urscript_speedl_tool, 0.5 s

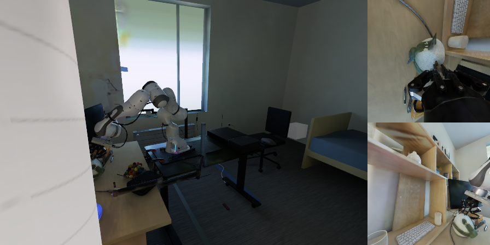R -678 620 1172, -43 89 -17, -82 -46 -33, 21. Camera 784, 0 29 96, 100 0 0

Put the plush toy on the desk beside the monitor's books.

speedl(in_tool([0.000, 0.000, 0.000, 0.00, 0.00, 0.00]), a=5)
rq_move(114)
